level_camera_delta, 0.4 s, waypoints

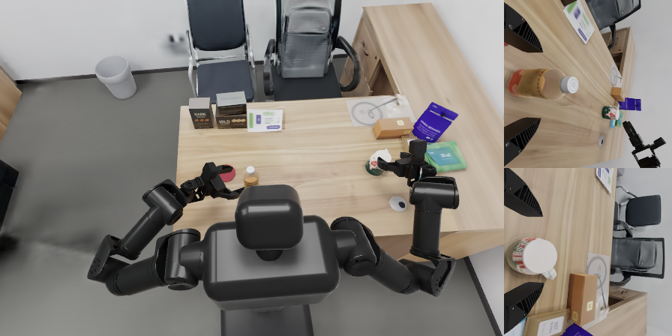R 544 1027 620, -19 60 78, 97 2 22, 94. L -65 1016 515, 78 44 45, 50 0 -87, 94. Camera 1175, -2 87 48, 100 2 0

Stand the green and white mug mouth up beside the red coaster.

R508505506496502496500 L500500500500500500501
